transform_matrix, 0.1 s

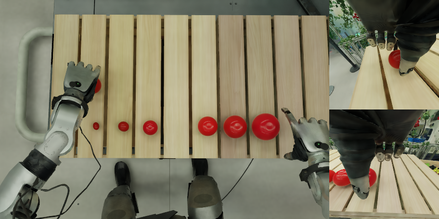R 170 -351 372, -1 2 -100, -100 10 1, 89, tips -18 -55 135, -19 -167 127, 3 -89 86, 15 -87 85, 32 -94 83. L 365 96 306, -2 1 -100, 95 -33 -2, 62, tips -5 66 136, -5 144 136, 9 88 86, 22 90 84, 38 96 78. Camera 183 -59 1105, 12 -2 -99, -14 -99 1
right matrix: -0.096 -0.995 -0.007 0.170 -0.995 0.096 0.016 -0.351 -0.016 0.009 -1.000 0.372; gripper: 0.089; thumb: -0.018 -0.055 0.135; index: -0.019 -0.167 0.127; middle: 0.003 -0.089 0.086; ring: 0.015 -0.087 0.085; little: 0.032 -0.094 0.083
left matrix: 0.326 0.945 -0.017 0.365 0.946 -0.326 0.005 0.096 -0.001 -0.018 -1.000 0.306; gripper: 0.062; thumb: -0.005 0.066 0.136; index: -0.005 0.144 0.136; middle: 0.009 0.088 0.086; ring: 0.022 0.090 0.084; little: 0.038 0.096 0.078

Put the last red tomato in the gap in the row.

right matrix: -0.095 -0.995 -0.006 0.170 -0.995 0.095 0.017 -0.351 -0.016 0.008 -1.000 0.372; gripper: 0.093; index: -0.019 -0.167 0.128
left matrix: 0.324 0.946 -0.018 0.365 0.946 -0.324 0.004 0.096 -0.002 -0.019 -1.000 0.306; gripper: 0.058
